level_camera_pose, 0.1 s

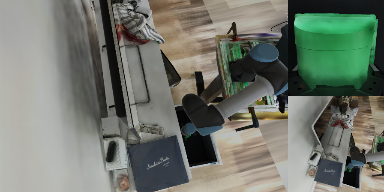R 332 1521 173, 0 100 0, 17 0 -99, 76. Camera 1615, 1 95 32, 100 -1 0
R583880293500600500517500401076

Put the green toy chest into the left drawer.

R583880293500600500517500401085
